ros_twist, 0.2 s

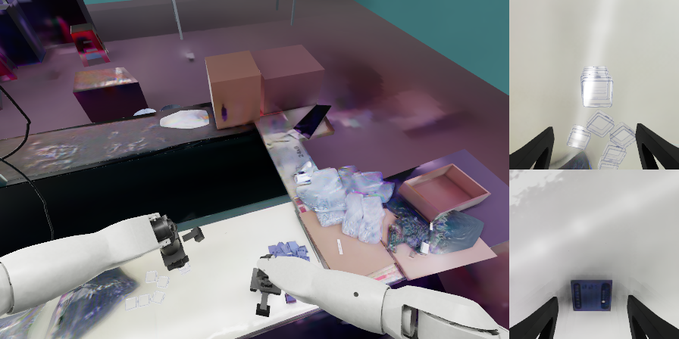R 406 17 15, 1 0 -100, 17 99 0, 56. L 472 320 130, 1 0 -100, -88 -48 -1, 67. Base. Camera 161 59 980, 63 0 -77, 0 -100 0

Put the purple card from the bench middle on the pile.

right_twist: {linear: {x: -0.001, y: -0.001, z: -0.010}, angular: {x: 0.00, y: 0.00, z: 0.00}}
right_gripper: {position: 0.058}
left_twist: {linear: {x: 0.000, y: 0.000, z: 0.000}, angular: {x: 0.00, y: 0.00, z: 0.00}}
left_gripper: {position: 0.069}
cmd_vel: {linear: {x: 0.000, y: 0.000}, angular: {z: 0.00}}
